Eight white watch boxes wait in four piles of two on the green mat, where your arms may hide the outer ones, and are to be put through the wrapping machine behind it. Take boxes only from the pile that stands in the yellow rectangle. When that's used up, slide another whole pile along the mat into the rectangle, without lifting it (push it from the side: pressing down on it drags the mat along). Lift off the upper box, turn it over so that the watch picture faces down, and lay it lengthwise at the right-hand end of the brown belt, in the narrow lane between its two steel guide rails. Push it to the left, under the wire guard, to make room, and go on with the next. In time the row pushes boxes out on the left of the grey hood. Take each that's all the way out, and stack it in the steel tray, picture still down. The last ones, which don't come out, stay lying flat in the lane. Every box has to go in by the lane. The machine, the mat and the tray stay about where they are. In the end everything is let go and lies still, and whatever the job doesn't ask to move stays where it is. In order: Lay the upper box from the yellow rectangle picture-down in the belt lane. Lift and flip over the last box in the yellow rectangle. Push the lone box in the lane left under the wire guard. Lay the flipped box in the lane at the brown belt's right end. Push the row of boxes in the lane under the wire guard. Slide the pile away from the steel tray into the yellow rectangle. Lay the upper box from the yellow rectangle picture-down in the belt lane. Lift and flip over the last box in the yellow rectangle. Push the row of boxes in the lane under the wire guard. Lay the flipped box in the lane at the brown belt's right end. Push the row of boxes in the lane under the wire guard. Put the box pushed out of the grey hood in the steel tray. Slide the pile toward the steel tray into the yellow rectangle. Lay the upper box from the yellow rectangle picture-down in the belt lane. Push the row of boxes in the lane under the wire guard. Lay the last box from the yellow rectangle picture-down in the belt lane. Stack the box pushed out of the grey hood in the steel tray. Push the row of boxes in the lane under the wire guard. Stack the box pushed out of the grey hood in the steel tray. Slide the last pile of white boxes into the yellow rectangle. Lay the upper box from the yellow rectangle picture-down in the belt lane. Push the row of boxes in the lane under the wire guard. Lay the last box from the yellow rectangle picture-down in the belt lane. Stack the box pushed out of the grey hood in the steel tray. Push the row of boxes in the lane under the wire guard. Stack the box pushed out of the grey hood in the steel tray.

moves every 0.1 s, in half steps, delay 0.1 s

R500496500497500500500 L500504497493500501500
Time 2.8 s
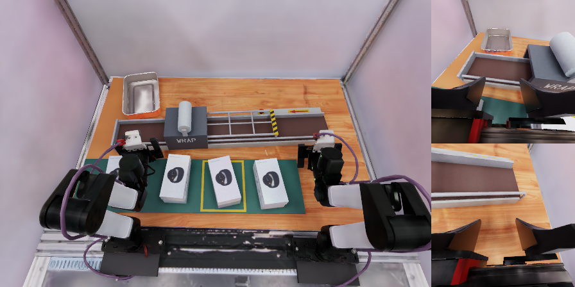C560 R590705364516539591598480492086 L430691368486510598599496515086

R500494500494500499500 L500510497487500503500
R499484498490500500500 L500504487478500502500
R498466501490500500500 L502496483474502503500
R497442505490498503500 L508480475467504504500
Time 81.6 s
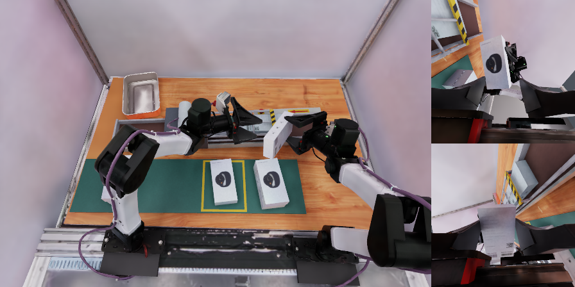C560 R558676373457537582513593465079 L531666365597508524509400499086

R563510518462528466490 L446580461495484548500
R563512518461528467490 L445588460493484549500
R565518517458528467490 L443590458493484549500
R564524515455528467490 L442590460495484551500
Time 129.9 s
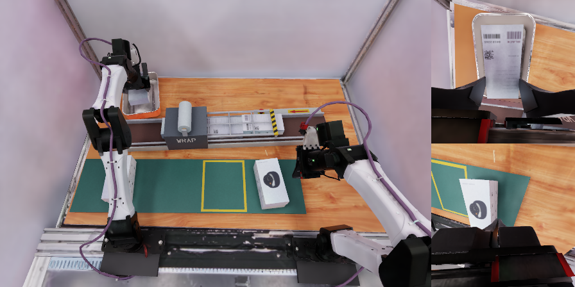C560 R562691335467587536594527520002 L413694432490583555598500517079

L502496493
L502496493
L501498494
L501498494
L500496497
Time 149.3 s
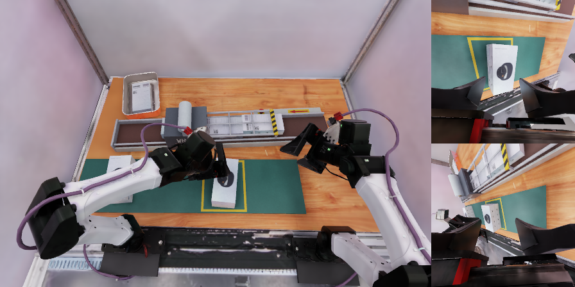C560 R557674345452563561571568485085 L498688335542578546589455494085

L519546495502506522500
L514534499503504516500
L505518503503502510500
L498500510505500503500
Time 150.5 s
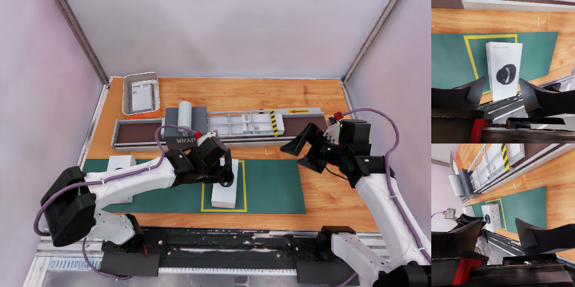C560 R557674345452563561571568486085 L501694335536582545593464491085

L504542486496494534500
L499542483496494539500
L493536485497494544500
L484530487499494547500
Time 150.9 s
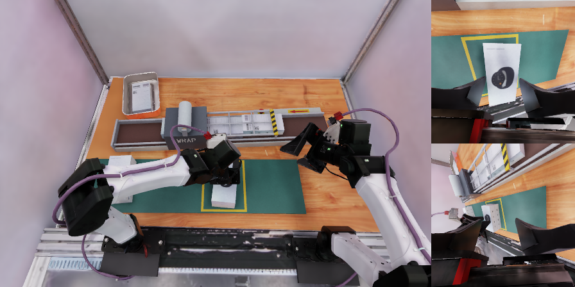C560 R557674345452563561571568486085 L505698335526585546597476490085

L479528486499496550500
L476526489501498546500
L475524492500498541500
L465520492499498527482
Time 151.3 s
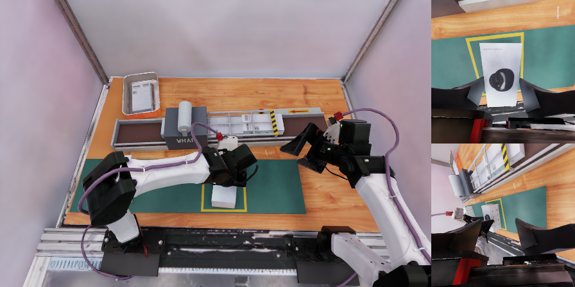C560 R557674345452563561571568486085 L506700335510587548599495488085

L457516491498498517482
L457514488498498510486
L456514487496498508489
L465500485495498507489
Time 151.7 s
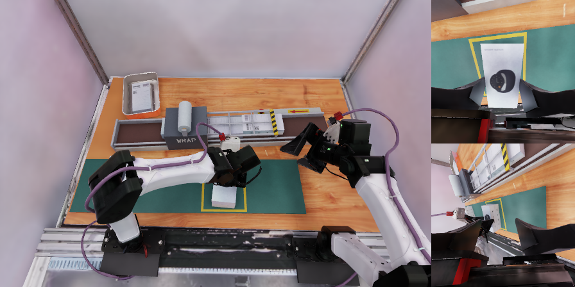C560 R557674345452563561571568486085 L505700335506587549599500488079

L471488483493498503489
L476470483492500499490
L485452484490500490490
L498442488490502478490
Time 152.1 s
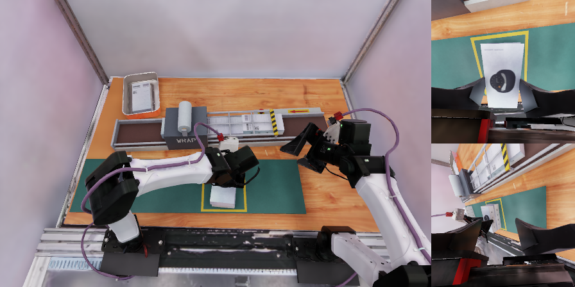C560 R557674345452563561571568486085 L504699334506587548599499488079

L512440493489506468490
L527444499489508458490
L539450504487512449490
L552456510486512444490
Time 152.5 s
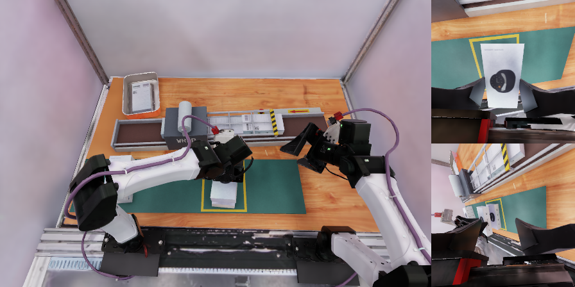C560 R557674345452563561571568486085 L506690335520587546598484488079

L556462512484512441490
L561464512482514440490
L565462514481514438490
L565454517484516436490
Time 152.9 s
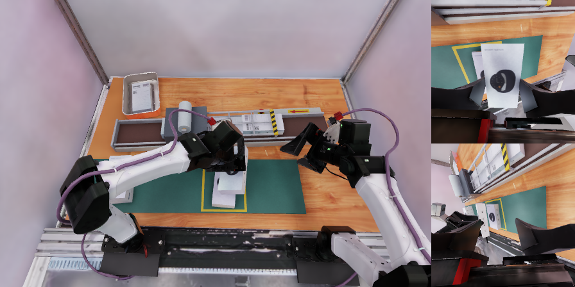C560 R557674345452563561571568486085 L512685340541581541591460488079

L567444516487518433490
L564446513487518433490
L563446511484518433490
L560446511484518433490
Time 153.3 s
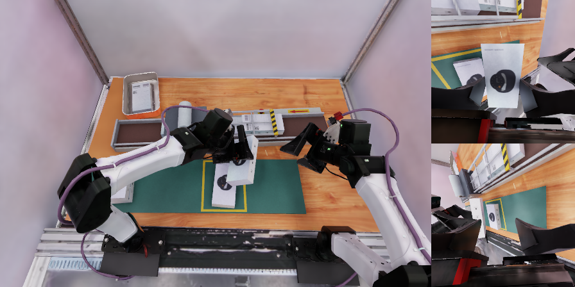C560 R557674345452563561571568486085 L519679345563569536577437486079

L557448510483520431490
R501490504501500507500 L556452509482520433490
R500480510503500513500 L552450507482522433490
R509462524507504525500 L550446508483520434490
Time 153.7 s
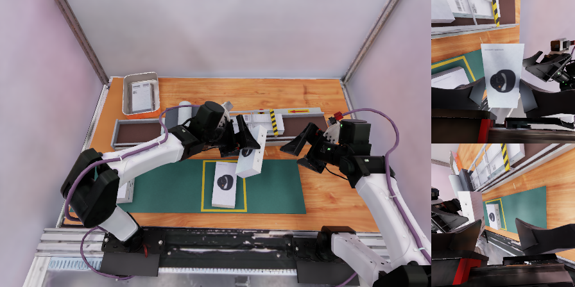C560 R557674345452563562571569485085 L526673350581551530556418487079

R519444539510506535500 L548444508484520433490
R530430553514512543500 L542446507484520436490
R535420559518514545500 L537448504485518437490
R522422549519508536500 L524456498488518450490
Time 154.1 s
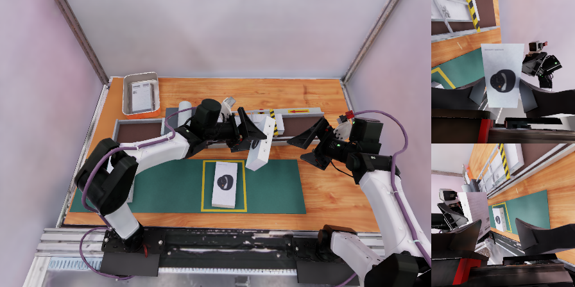C560 R562671350449555566559578480085 L533669355592530525532406492079

R517416553523508535500 L520460496488516453490
R511416555526508536500 L519464498486516454490
R509426549524508530500 L513472497488514463490
R490440544523506528500 L510488497487514472490
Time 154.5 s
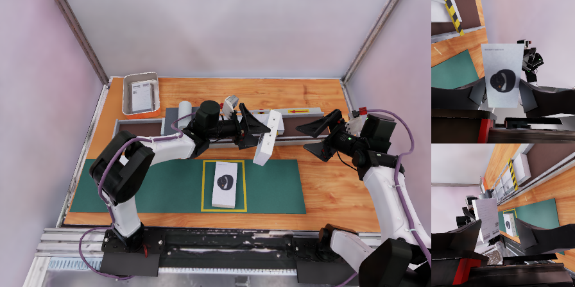C560 R565664357447542574544588481085 L537666358597513521514401497079

R472458535520504528500 L506490495490512478490
R464474529516502526500 L503488495493512482490
R464488519511498520500 L502488493496510485490
R474490516508500514500 L498482491498510488490
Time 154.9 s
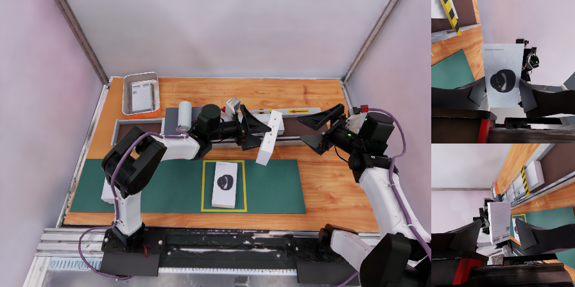C560 R562660362444530578532594486085 L539668359598507519507400502079

R483494511506500508500 L498476491501508489490
R485500507502500506500 L498478491501508492490
R485504507 L498480491501508492490
R484508505501500504500 L498482491501508492490
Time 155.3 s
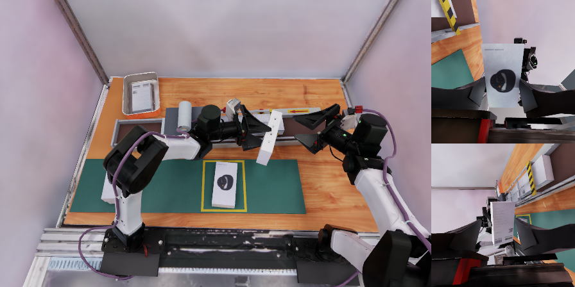C560 R559660362442526577527596488085 L539668359598506518505400503079

R485510504500500503500 L497484493502506493490
R488508504 L499488496502504496490
R494502505 L499496498
R497500505
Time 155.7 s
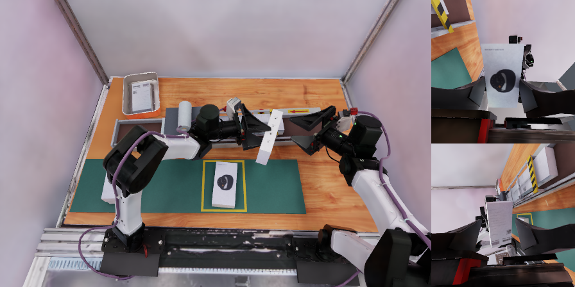C560 R557661362441526576525596487085 L539666358599502516502400502079

R499500506
R499500506
R498500504
R498500504
hold
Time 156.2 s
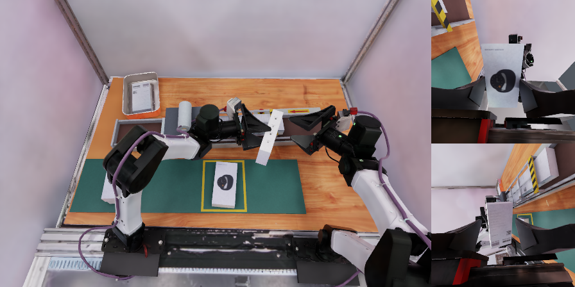C560 R557661362441525577525596488085 L539665358599502515502400502079

hold
hold
hold
hold
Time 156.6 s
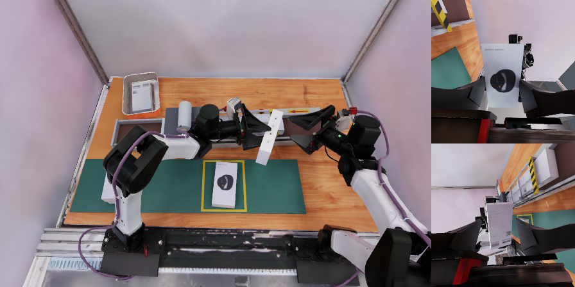C560 R557661363441525577525596488085 L539665358599502515502400502079

hold
R488486510503496503500
R475470520504494505500
R461482521501494507500
R455488521502496506500
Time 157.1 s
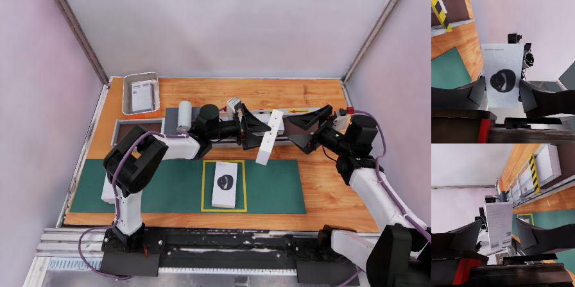C560 R554662363439526575524596487085 L539665358599502515502400502079

R463490517503500503500
R474496516
R489504512
R499510508504502499500
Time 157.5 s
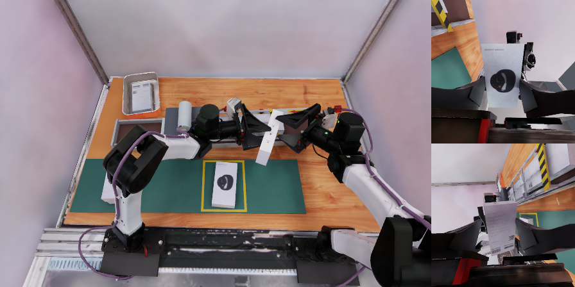C560 R547663365437526573523596486085 L539666358599502515502400502079

R502518506
R503518503501500502500
R500516503505500506500
R498512501506500511500
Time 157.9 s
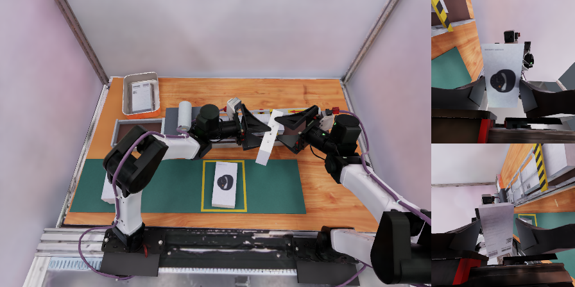C560 R547666365437525574523596486085 L539666358599503515502400503079

R497508503508502517500
R495504504509502521500 L500494500
R494496505512502524500 L500490500
R492490506513502528500 L500488500
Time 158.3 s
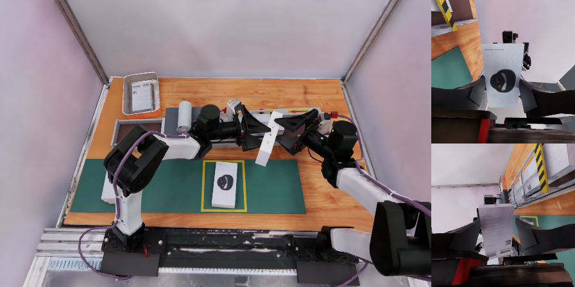C560 R547668366437518575516598490085 L539667358599505515504400504079

R491484505511500530500 L500486500
R490478503510500528500 L499486498
R493478501506500521500 L500486497
R497478500506500513500 L500488497
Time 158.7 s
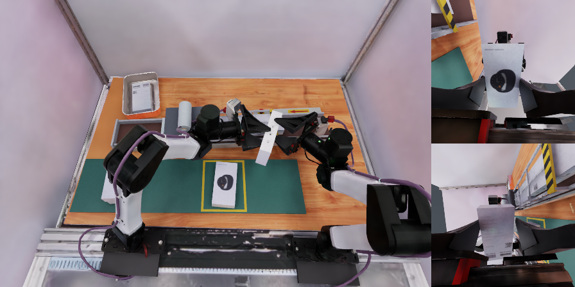C560 R545668367436507576503600493085 L539667358599504516504400504079

R499482498505500506500 L500492497
R500488500 L500496497
R500494500 L499502496
R500496500 L499504496
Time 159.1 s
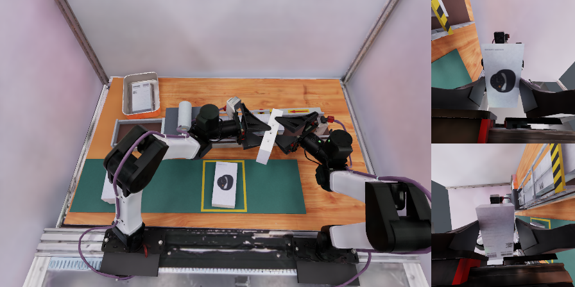C560 R545666367435503576499600494085 L539665359599502516501400501079

L499504496
L499504496
L499502496
L499504496
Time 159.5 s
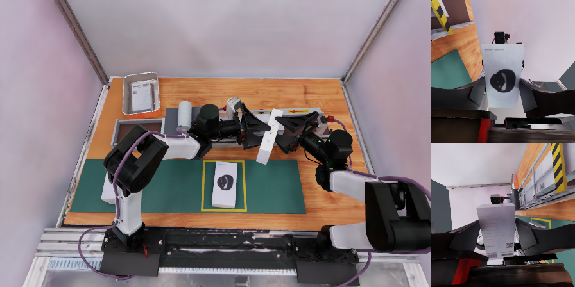C560 R545666367435503576499600495085 L539665359599502516502400501079

L499504496
L499504496
L500502497
hold
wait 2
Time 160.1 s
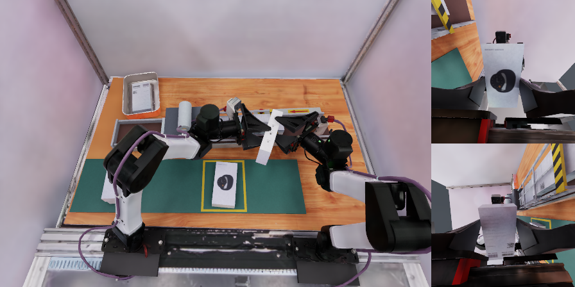C560 R545666367435503576499600495085 L539666358599503516502400502079

hold
hold
R501498502503500500481 L500498497
R504498502503500500481 L501500494
